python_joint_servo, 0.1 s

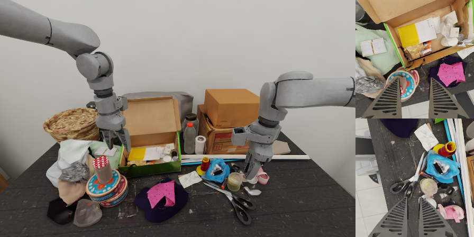R joints 34 -69 -110 -131 25 -70 63, 271 -260 170, 0 0 -100, 98 -18 0, 28. L joints -62 40 145 -86 -154 67 27, 345 270 235, 1 -1 -100, -24 -97 0, 73. Base. Camera -119 26 649, 87 0 -50, 0 -100 1
right.servo_j([0.587, -1.200, -1.923, -2.292, 0.430, -1.222, 1.094])
right.gripper.move(0.028)
left.servo_j([-1.077, 0.698, 2.531, -1.507, -2.681, 1.174, 0.476])
left.gripper.move(0.073)
base.move(0.000, 0.000, 0.000)

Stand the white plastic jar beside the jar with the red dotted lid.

right.gripper.move(0.029)
left.servo_j([-1.070, 0.590, 2.558, -1.563, -2.857, 0.974, 0.572])
left.gripper.move(0.060)
